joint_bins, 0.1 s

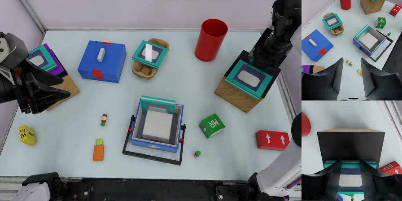R joints -6 109 101 -58 14 29, 424 -369 168, 37 -28 -89, -61 -79 -1, 43. L joints 9 58 75 -62 56 40, 223 219 334, 53 -76 -38, -82 -58 0, 40. Camera 0 -2 707, 45 2 -89, 2 -100 -1

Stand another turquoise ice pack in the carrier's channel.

128 128 127 128 129 128 126 128 128 128 128 128 128 117
